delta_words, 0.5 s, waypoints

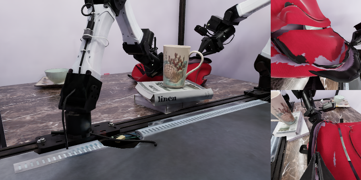R 289 117 1085, -76 58 -29, -32 5 94, 8. L 134 192 1044, 63 52 58, 74 -61 -27, 0. Camera 269, 0 25 97, 100 1 0

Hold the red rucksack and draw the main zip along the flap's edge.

R right 31 up 6 away 24 tipaway 2 ccw 3 tipleft 6 close 8 L right 29 up 3 away 9 tipaway 1 ccw 5
